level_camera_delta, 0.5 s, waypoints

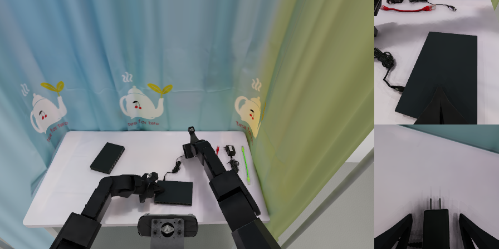R 43 875 725, -24 76 61, 93 0 37, 60. L -84 865 490, 81 54 21, 19 8 -98, 0. Camera 901, 2 70 72, 100 -3 0

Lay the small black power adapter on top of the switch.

R500502498500500499501 L491526488494500505500
